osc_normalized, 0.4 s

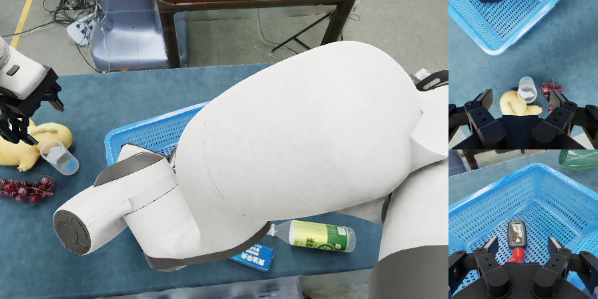R 445 92 124, 61 -29 -74, -44 -90 -1, 75. L 521 336 237, 0 0 -100, -90 44 0, 85. Camera 144 -11 766, 46 -5 -88, -10 -99 1

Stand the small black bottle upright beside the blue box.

[0.019, 0.046, -0.037, -0.025, -0.022, 0.048, -0.76, 0.001, 0.002, -0.004, -0.001, 0.004, -0.005, -1.00]
